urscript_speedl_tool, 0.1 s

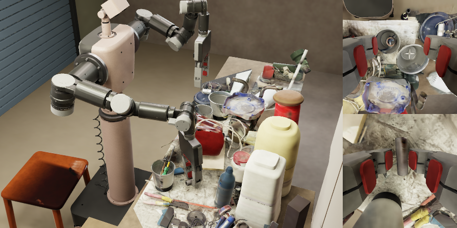R 100 1296 1353, 9 99 5, 40 1 -91, 36. L 162 1056 1869, 2 100 6, 40 -6 91, 100. Camera 1310, 0 56 83, 100 0 0

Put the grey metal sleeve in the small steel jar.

speedl(in_tool([0.006, 0.009, -0.006, -0.02, 0.02, 0.06]), a=5) # right
rq_move(168) # right
speedl(in_tool([0.000, 0.000, 0.000, 0.00, 0.00, 0.00]), a=5) # left
rq_move(14) # left
